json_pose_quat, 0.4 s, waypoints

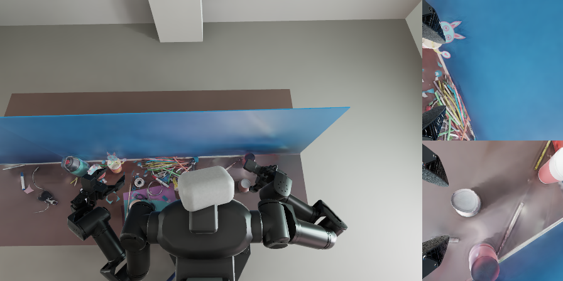R 235 -243 133, 11 22 -97, 89 -46 0, 78. L 273 450 239, 77 -29 -57, -37 -93 -2, 92. Camera -16 -28 1380, 36 0 -93, -1 -100 -1
{"right": {"position": [0.235, -0.243, 0.133], "rotation": [0.067, -0.848, -0.514, -0.108], "gripper": 0.078}, "left": {"position": [0.273, 0.450, 0.239], "rotation": [0.078, 0.869, -0.174, 0.457], "gripper": 0.092}}

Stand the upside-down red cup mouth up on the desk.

{"right": {"position": [0.225, -0.217, 0.118], "rotation": [0.044, -0.826, -0.558, -0.063], "gripper": 0.077}}
